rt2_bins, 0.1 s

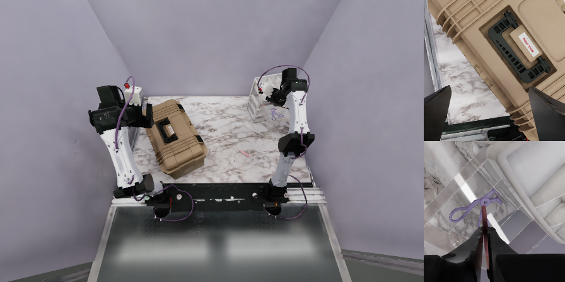R 466 -341 259, 48 13 -87, 82 -40 40, 5. L 269 339 371, 70 -12 -71, -17 -99 0, 86. Camera -173 42 953, 49 -2 -87, -2 -100 1

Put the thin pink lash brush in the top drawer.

0 136 122 128 127 121 126 255 128 128 128 128 128 128 0
